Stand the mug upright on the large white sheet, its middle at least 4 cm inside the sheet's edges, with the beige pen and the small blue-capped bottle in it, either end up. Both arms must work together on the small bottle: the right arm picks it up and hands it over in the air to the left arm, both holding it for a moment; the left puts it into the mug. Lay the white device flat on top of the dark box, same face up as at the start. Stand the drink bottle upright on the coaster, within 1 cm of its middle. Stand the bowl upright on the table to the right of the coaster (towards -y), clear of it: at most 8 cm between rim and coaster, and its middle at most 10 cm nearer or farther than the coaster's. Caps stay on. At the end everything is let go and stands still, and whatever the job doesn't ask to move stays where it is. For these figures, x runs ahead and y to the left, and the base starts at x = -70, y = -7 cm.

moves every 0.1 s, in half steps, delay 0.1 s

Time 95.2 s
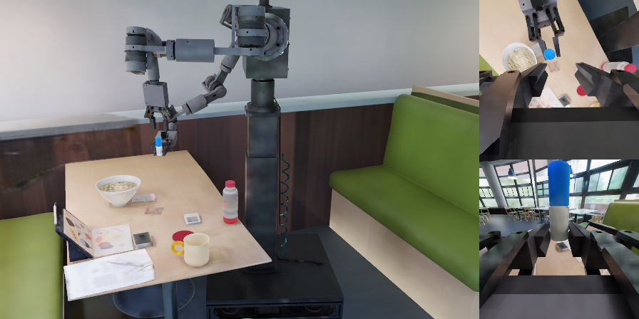C520 R410665724496510401400500504026e472618840 L415636715501598520596504473044e417531624 E500554

L500498494502502500500
L502498494
L502496496502500498500
L502496496
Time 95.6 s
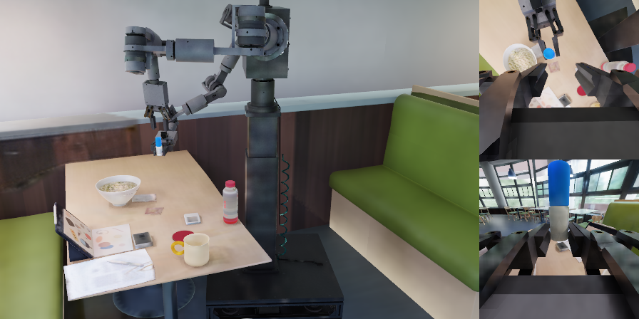C520 R410665724496510401400500504026e472618840 L415635714501598522596505472044e417531622 E500554

L502496496502502500500
L502496496
L502498496502500500500
L502498496
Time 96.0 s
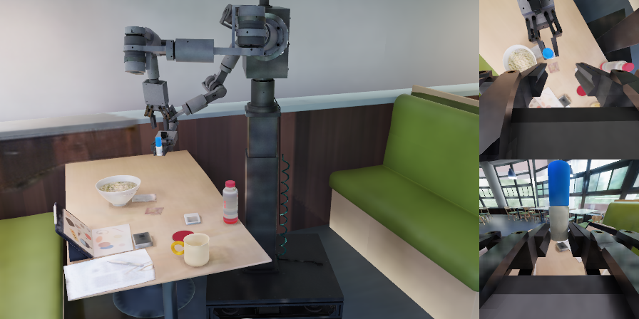C520 R410665724496510401400500504026e472618840 L415634713502597523596505471044e417531620 E500554

L502498496502502500500
hold
hold
hold
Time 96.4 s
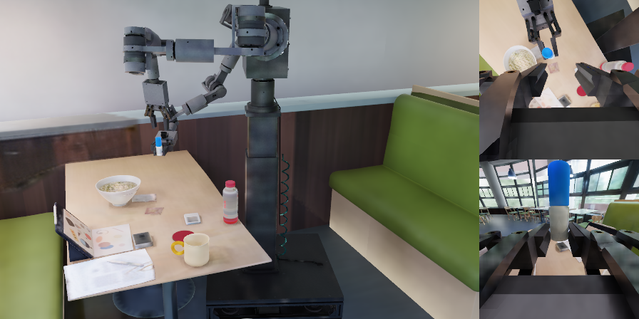C520 R410665724496510401400500504026e472618840 L416633713502597524596505471044e417531618 E500554

hold
L496510492e501508488
L487538473504500498500e504526464
L478576445508500498500e511548432
L480614413510500498500e522568403
L489642375510500498500e537578379
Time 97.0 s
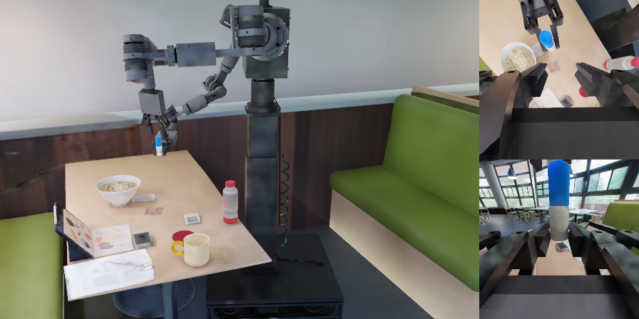C520 R410665724496510401400500504026e472618840 L412644705503596529595506470044e419538608 E500554

L509660340508502500500e556580362
L542670308504506500500e576574353
L577662287504508500500e594558352
L617646273502508500500e608538356
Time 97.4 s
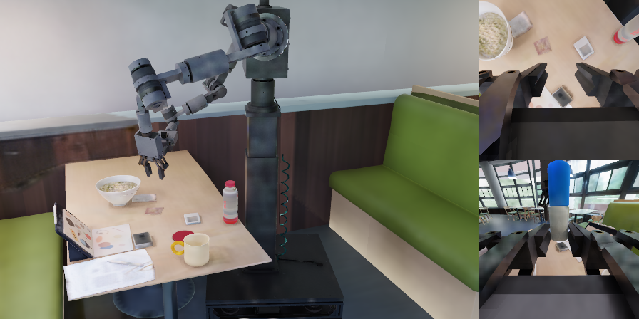C520 R410665724495510401400500505026e472618840 L417678671504594534593509465044e431553580 E500554

L645620272498512500500e613516368
L663588284498516498500e611498386
L666556313498514496500e600480406
L650530344498510496500e583474429
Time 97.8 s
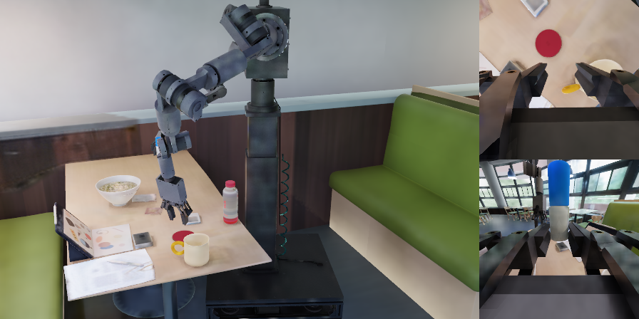C520 R410665724495510401400500505026e472618840 L447701625508594534589509455044e453556554 E500554

L619512387498510496500e562474451
L571502437498506498500e535484473
L529500475e512492491
L506500496
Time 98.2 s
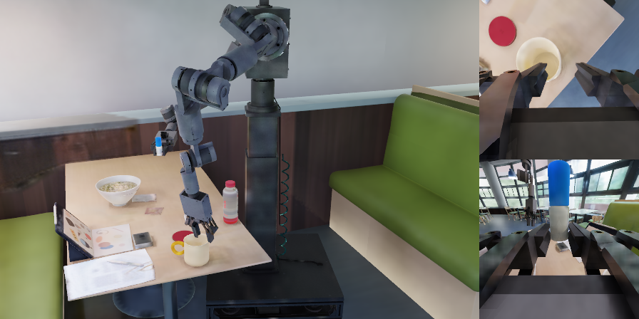C520 R410665724496510401400500504026e472618840 L468703604511594532587506450044e466552544 E500554

hold
hold
hold
L498530510e489528516
L500582534e490580536
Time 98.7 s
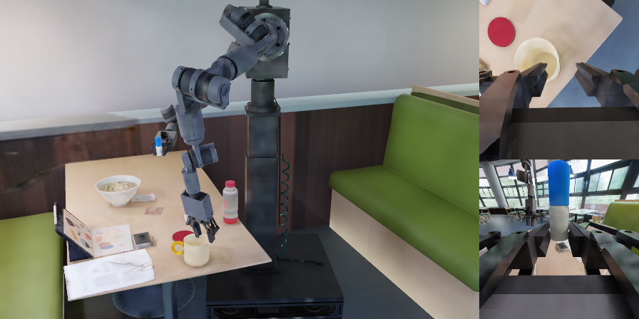C520 R410665723496510401400500504026e472618840 L469704604511594532587507450044e466553545 E500554

L502590544e500592538
L513546527e503550520
L508510506
hold
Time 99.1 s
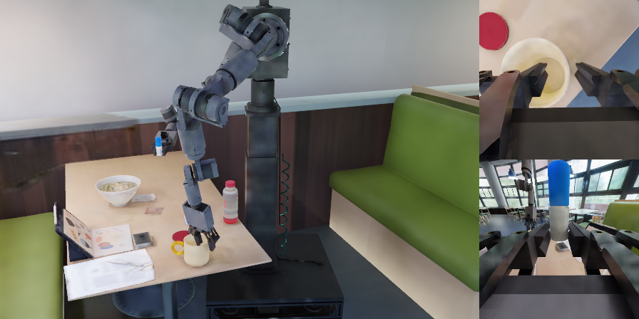C520 R410665724496510401400500504026e472618840 L469716612511594533586507450044e465565550 E500554

hold
hold
hold
L500500500500500498460
L500502500500500500460
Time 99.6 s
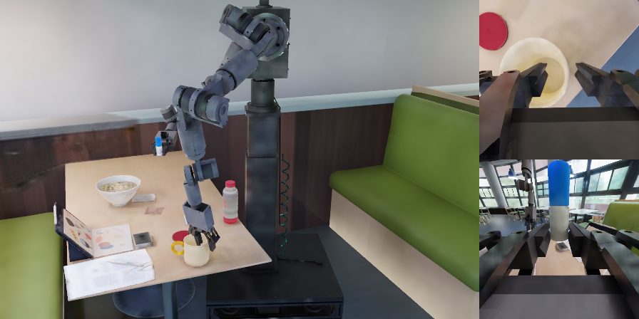C520 R410665723496510401400500504026e472618840 L470717611512594533586507450039e465565550 E500554

L498502500500500500467
L500500500502500500486
hold
hold
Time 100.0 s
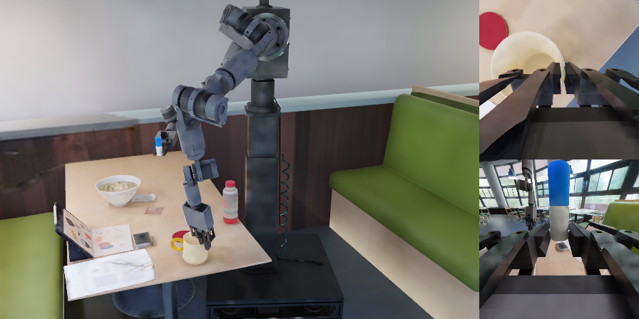C520 R410665724496510401400500504026e472618840 L469716612511594533586508450005e464565550 E500554

hold
L500490500
L502480500
L500466500
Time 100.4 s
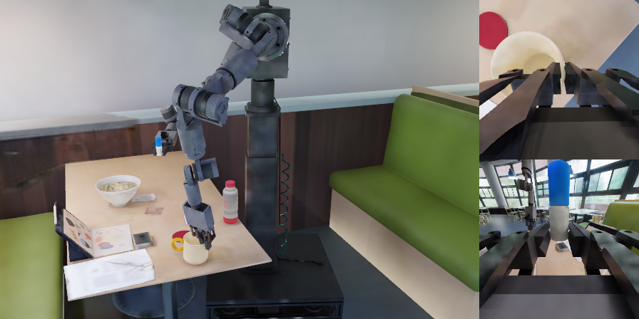C520 R410665724496510401400500504026e472618840 L470715611512594533586507450005e465564549 E500554

L498456498
L488460495500492500496
L478468493500484500496
L476474493500482500496
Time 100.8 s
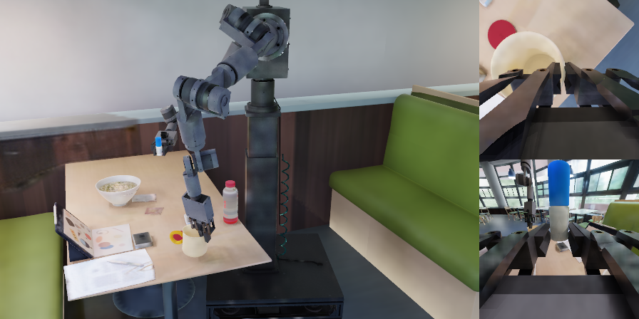C520 R410665724496510401400500504026e472618840 L468707611510594534588507453005e466558546 E500554

L478478493500482500496
L488488495500490500496
L498496498
hold
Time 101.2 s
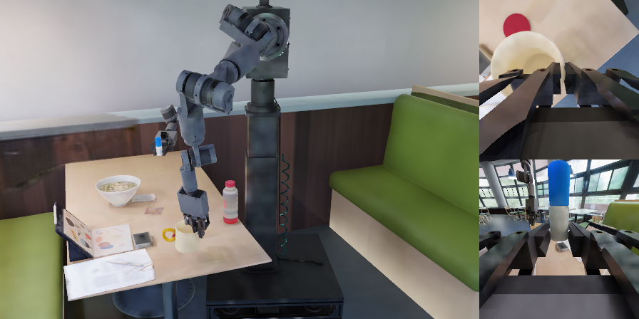C520 R410665724496510401400500504026e472618840 L464703610507594534592507462005e468554543 E500554

hold
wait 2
L480506497498496502496e496504504
L430518491494486506496e492516510
L368528486492472510496e489530518
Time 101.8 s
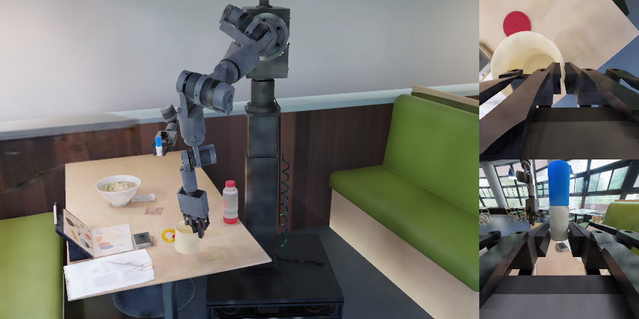C520 R410665724496510401400500504026e472618840 L463703609506594534593507464005e468555543 E500554

L317530482489456514496e485542525
L285522476489440516496e483550531
L275510470495428516496e484556535
L283500464501420512496e486562539
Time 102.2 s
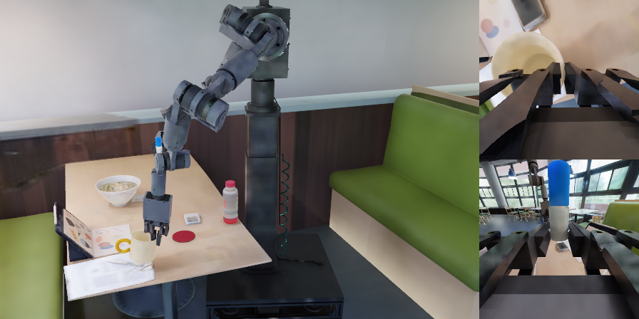C520 R410665723496510401400500504026e472618840 L419708604483596524599517502005e465564549 E500554

L316500456508414506496e488564543
L354498453514410501496e492558542
L400506455518418497496e496554540
L438512463518428495496e500546536
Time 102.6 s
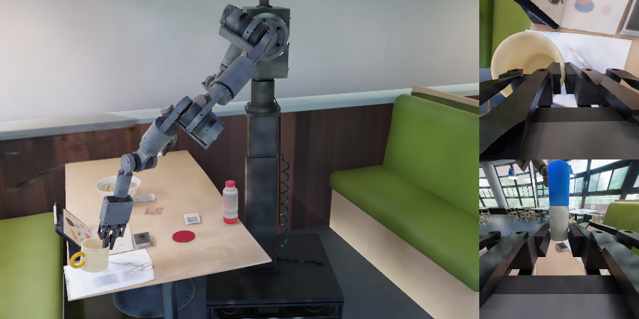C520 R410665724496510401400500504026e472618840 L382708594468594514576517563005e463576558 E500554

L471516473514446493496e501536528
L489512485510470494496e501522518
L498506496504490498496e502508506
hold
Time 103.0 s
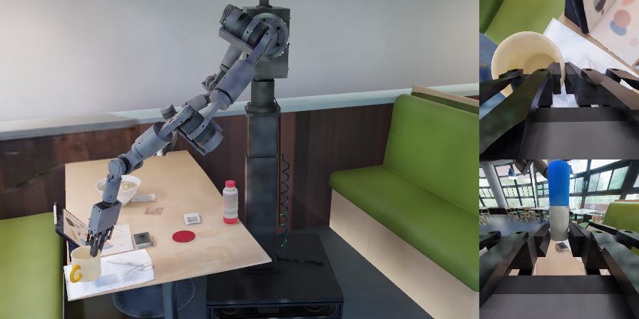C520 R410665724496510401400500504026e472618840 L375710589467594511551507586005e463582563 E500554

hold
hold
hold
L500504498
L500506496
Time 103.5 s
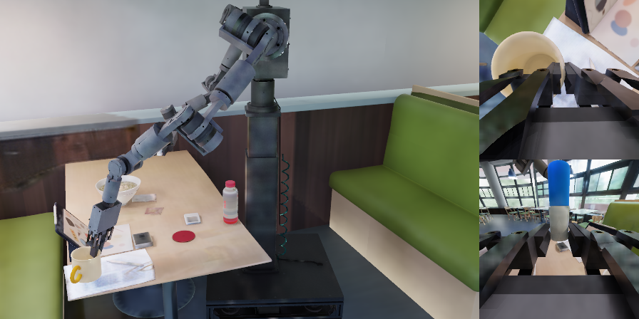C520 R410665724496510401400500504026e472618840 L375710589467594511550507586005e463583563 E500554

L502506496
L502506498
L500506498
L500506496
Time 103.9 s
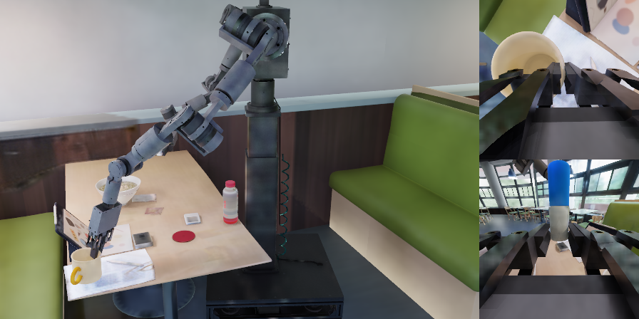C520 R410665724496510401400500504026e472618840 L375711588467594511550507586005e463583564 E500554

L500506498
L500508500
L500508500
L500508500
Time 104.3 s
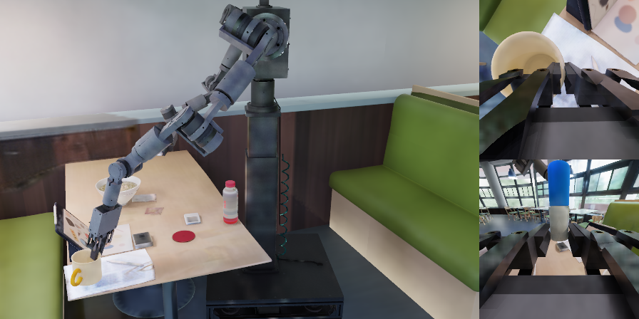C520 R410665724496510401400500504026e472618840 L375712588467594511550507586005e463584564 E500554

L500508500
L500504500
L500504500
L500508500
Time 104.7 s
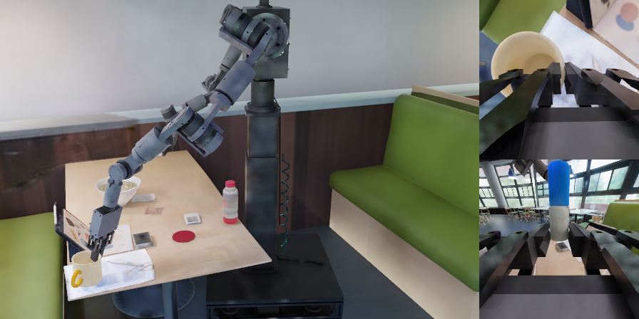C520 R410665724496510401400500504026e472618840 L376714588467594511550507586005e463584565 E500554

L500506500
L500506500
L500508500
L498506500
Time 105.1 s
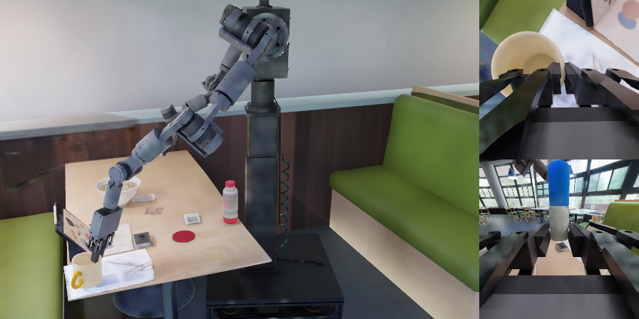C520 R410665724496510401400500504026e472618840 L376715588468594511550507586005e463585566 E500554

L498506500
L500508500
L500500500
L500500500
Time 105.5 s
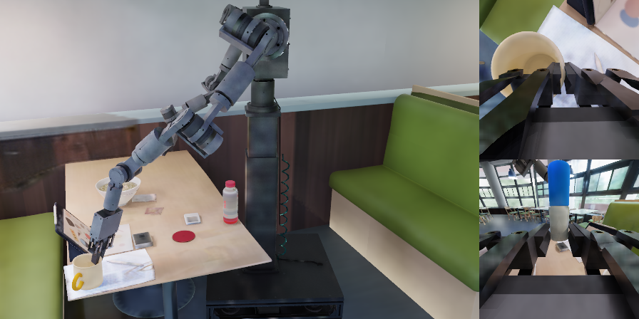C520 R410665724496510401400500504026e472618840 L376716587468594511550507586005e462586567 E500554

hold
hold
hold
L498500500500500500540
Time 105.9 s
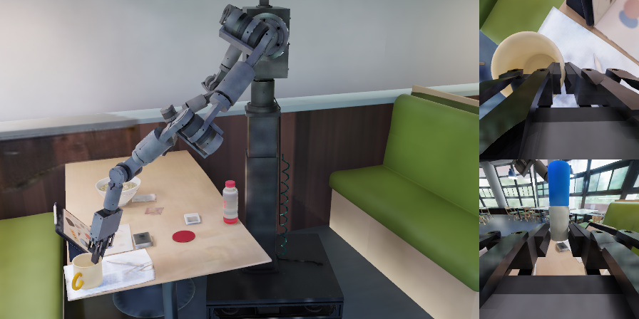C520 R410665723496510401400500504026e472618840 L376716588467594511550507586005e463586567 E500554

L500502500500500500540
L500502500500500500540
L500500500500500500521
L500500500500500500508
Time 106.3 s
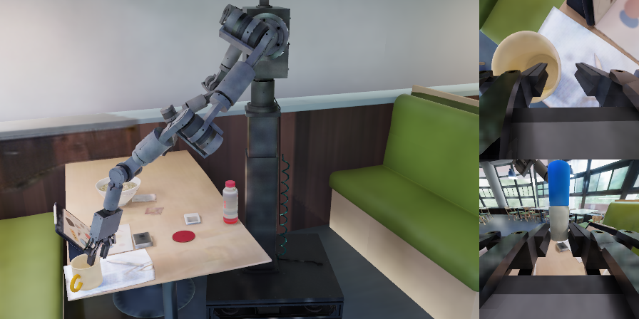C520 R410665723496510401400500504026e472618840 L376716588467594511550507586044e463586567 E500554

hold
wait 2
L504490500
L508478498
L514462495
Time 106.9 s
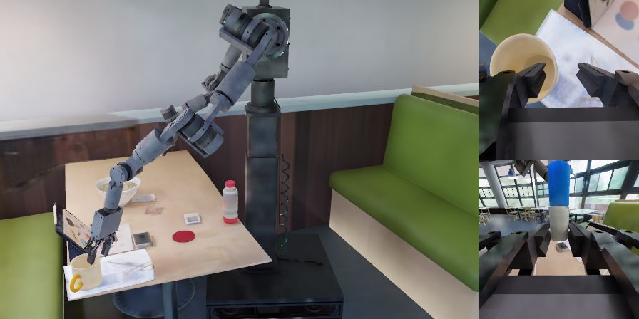C520 R410665724496510401400500504026e472618840 L376715589467594512550506586049e463586566 E500554

L517450489
L514456505502508500500
L509466514506514502500
L507472518508514502500
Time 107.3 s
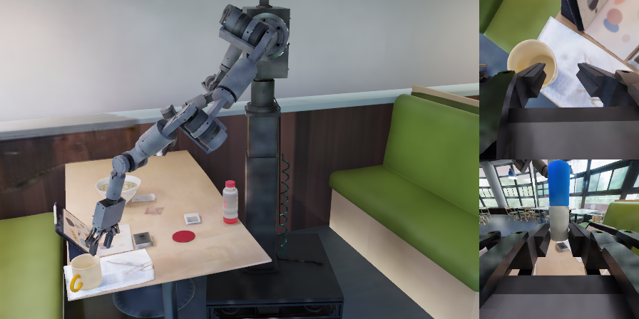C520 R410665724496510401400500504026e472618840 L379706589468594514554506584049e466579558 E500554

L505476520506514502500
L501486512504508502500
L500498502
hold
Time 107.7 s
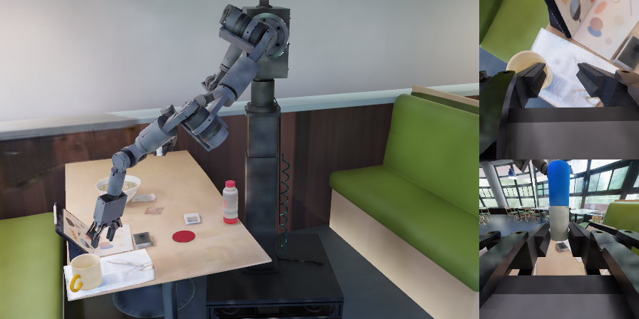C520 R410665724496510401400500504026e472618840 L380702593468592521560503580049e467576555 E500554

hold
hold
L497490568506510500500e489506512
L495454740524538503500e460522544
L511390917540572508500e426534583
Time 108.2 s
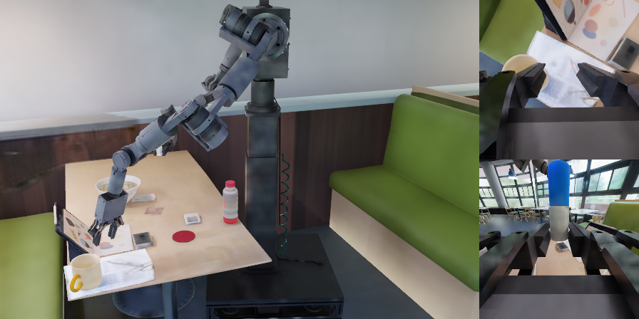C520 R410665723496510401400500504026e472618840 L381700604469591526566500575049e466577557 E500554

L513416777526548505500e447522560
L552374795530558509500e438516573
L549404714522546509500e456510554
L585358750527558513500e445504574
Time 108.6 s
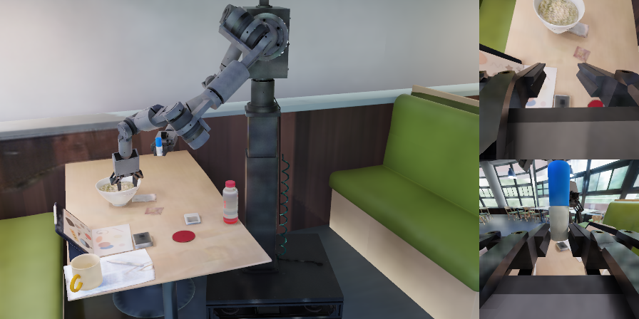C520 R410665724496510401400499504026e472618840 L387677673483580557592492538049e453582572 E500554

L571398671516544511500e460502554
L589382666519546513500e457498560
L594392642515548515500e462494556
L549440574510522506500e479498531
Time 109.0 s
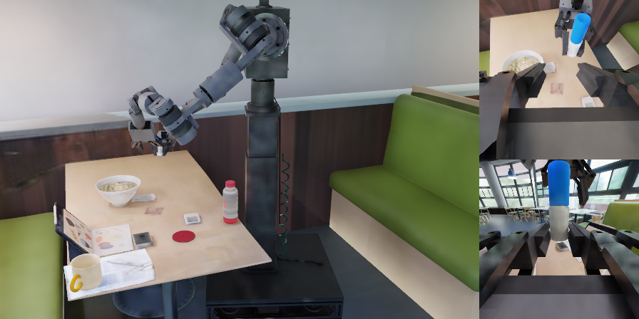C520 R410665724496510401400500504026e472618840 L406652712501570571600499501049e444582584 E500554

L508492510
hold
hold
hold
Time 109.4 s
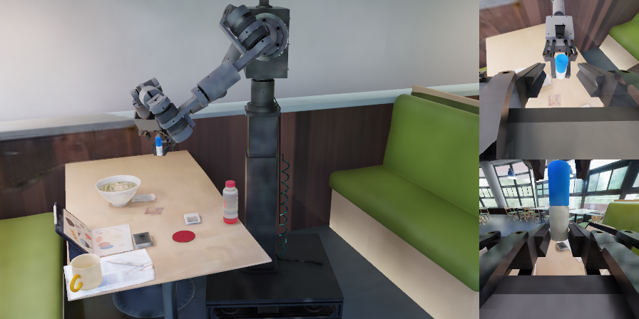C520 R410665724495510401400500505026e472618840 L409647719504568573600501494049e441581588 E500554

L499520520e497510520
L502556556e498530556
L505562562e499532564
L509530532e501516532
L506504508
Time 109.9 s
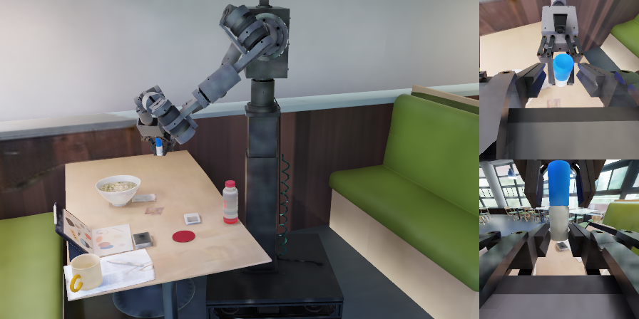C520 R410665724496510401400500504026e472618840 L410656727504568573600500494049e441586596 E500554

hold
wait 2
L498500502500500500495
L498498502500500500495
L500498500500500500495
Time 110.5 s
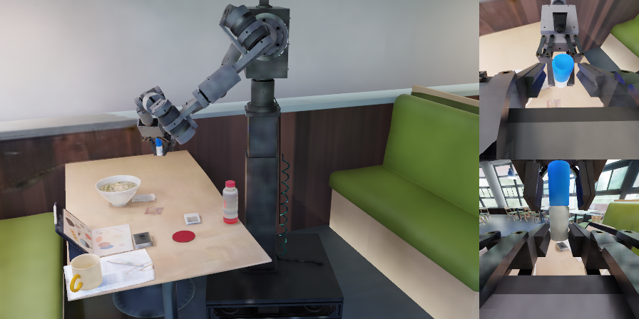C520 R410665724495510401400500505026e472618840 L410656728504568573600501494049e441586597 E500554

L500500500500500500490
L498502500498500500490
L498500500500500500490
L500500500500500500490
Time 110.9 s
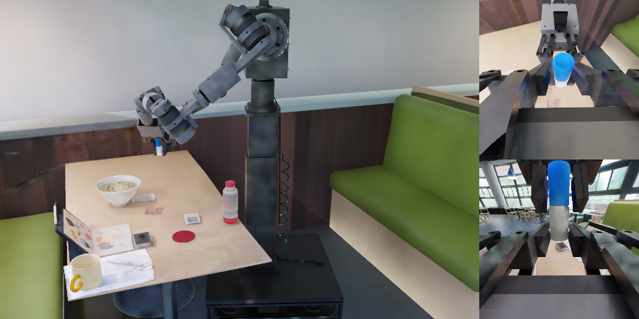C520 R410665724495510401400500505026e472618840 L410656728504568573600500494034e441586597 E500554

L500502500500500498490
L500500500500500500490
L500500500500500500490
L500502498500500500495
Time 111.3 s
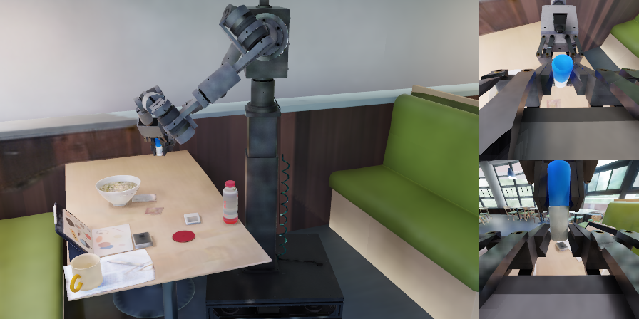C520 R410666724495510401400500505026e472618840 L410656728504568573600500494025e441586597 E500554

L500502500500500500490
L500500500500500500495
L500500500500500500495
L500502500500500500495
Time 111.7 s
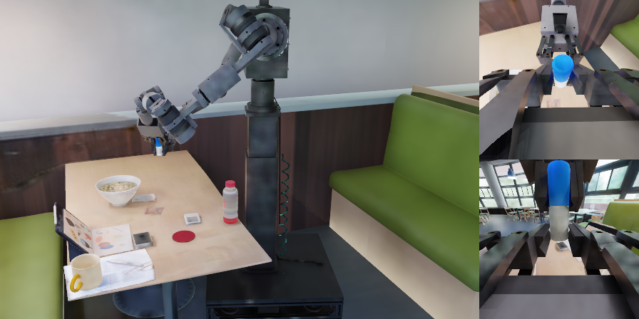C520 R410666724495510401400500505026e472618840 L410656728504568573600500494025e441586597 E500554

R500502500500500500520 L500500500500500500505
R500502500500500500520
R500500500500500500515
hold
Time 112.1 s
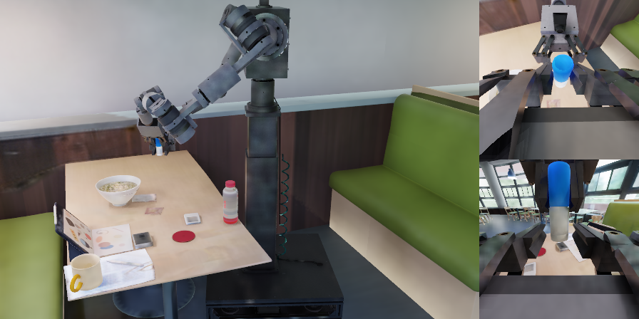C520 R410665724495510401400500505043e472618841 L410656728504568573600500494025e441586597 E500554

hold
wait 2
R502500512
R501500524
R501502528
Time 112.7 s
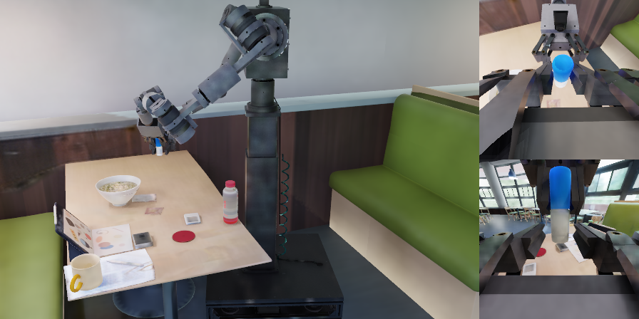C520 R410665725496510401400499504044e473618841 L410656728504568573600500494025e441586597 E500554

R501500528
R501500528
R501500528
R501500516
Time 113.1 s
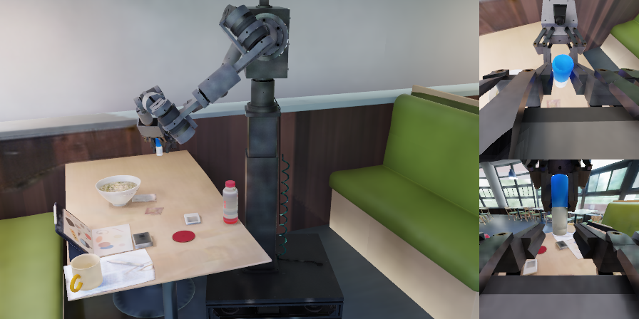C520 R410665731496510401400499504044e474618846 L410656728504568573600500494025e441586597 E500554

R502476540
R503452572
R503448578
R503452570
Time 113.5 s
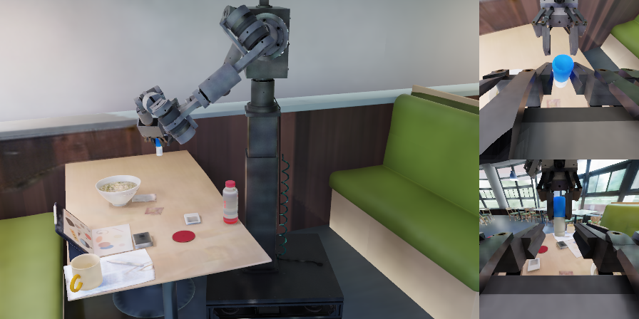C520 R411659739496510401400500504044e477618854 L410656727504568573600500495025e441586597 E500554

R503454568
R503454568
R502476540
R501496512
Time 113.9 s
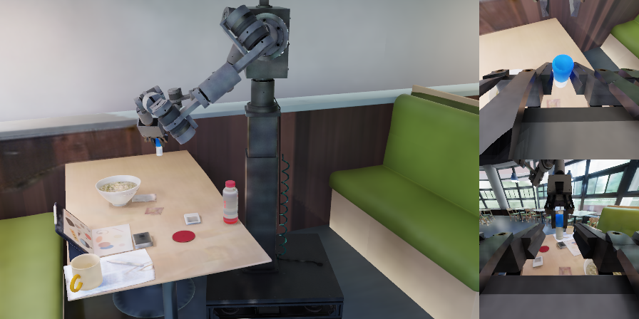C520 R411649754496510401400500504044e481616867 L410656727504568573600500495025e441586597 E500554

hold
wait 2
L492506492498496498500e502502494
L469520465496484496500e511506480
L441536425494470492500e524508461
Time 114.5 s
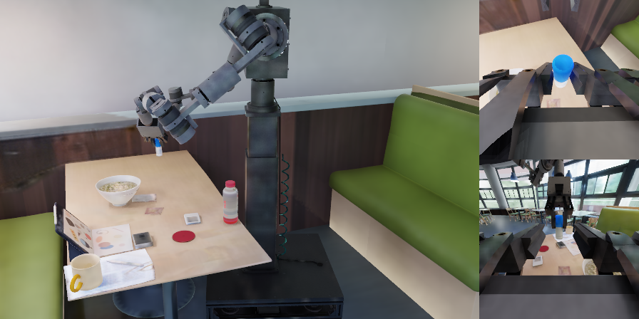C520 R411648756495510401400499505044e482616869 L410656727504568573600500495025e441586597 E500554

L419552384493458488500e534510443
L404566344489448486500e545508430
L404574310487442485500e553506422
L405574278487436487500e562500414
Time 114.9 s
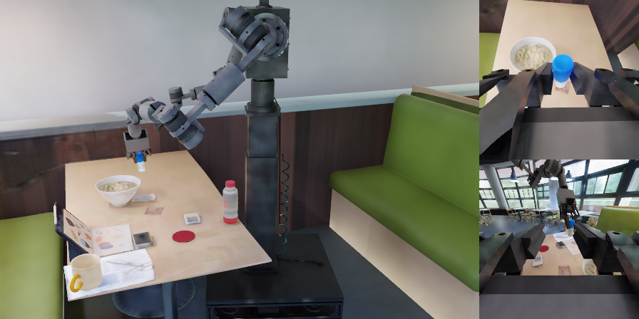C520 R411648757495510401400499505044e482616869 L390668699485574566594490532025e449587584 E500554

L414572248484432489500e568492411
L431562229484432491500e570484413
L449546224484436493500e567478419
L465530228484440495500e565472427
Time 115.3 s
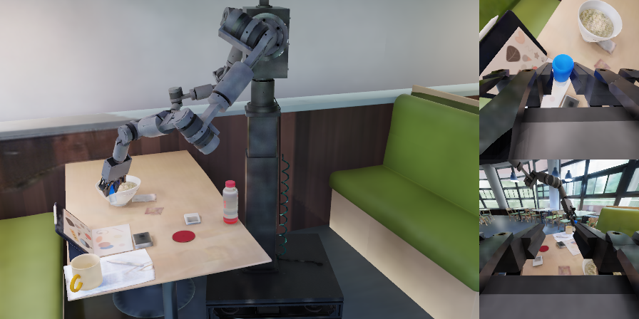C520 R411648757495510401400499505044e482616869 L372682645463582544565489575025e463585566 E500554

L480516245486446497500e559468434
L491502271488454502500e552466444
L498492314490464504500e542468456
L504492362490474502500e529476469
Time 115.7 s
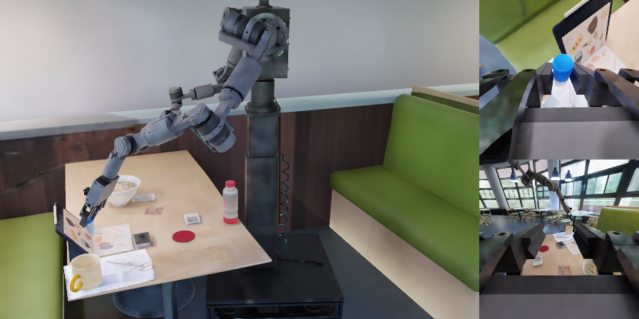C520 R411648756495510401400499505044e482616869 L367684594451585519531496595025e475579553 E500554

L503494422494486500500e515486483
L503498472e506496494
L500500496
hold
